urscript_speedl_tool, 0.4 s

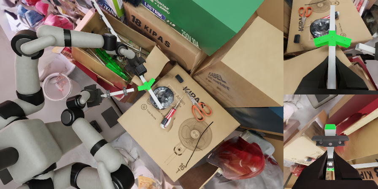R -208 738 66, 33 94 8, -21 -1 98, 15. L 0 747 175, 37 70 -60, -85 -1 -53, 17. Camera 904, 0 99 10, 100 0 0

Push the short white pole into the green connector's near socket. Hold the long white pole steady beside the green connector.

speedl(in_tool([-0.016, -0.002, 0.008, 0.00, 0.01, 0.00]), a=5) # right
rq_move(255) # right
speedl(in_tool([0.000, 0.000, 0.000, 0.00, 0.00, 0.00]), a=5) # left
rq_move(255) # left
